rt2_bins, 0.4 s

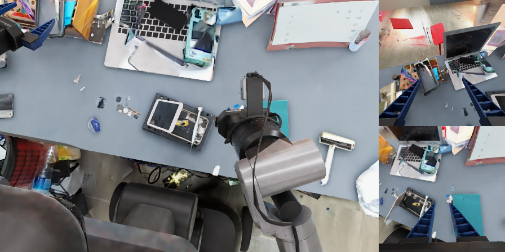R 305 -167 137, 45 27 -85, 24 -96 -18, 34. L 430 315 253, 76 -21 -61, -27 -96 0, 101. Camera 183 -169 863, 9 15 -98, 17 -98 -13

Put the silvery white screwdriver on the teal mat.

0 104 155 102 132 149 128 195 128 128 128 128 128 128 0
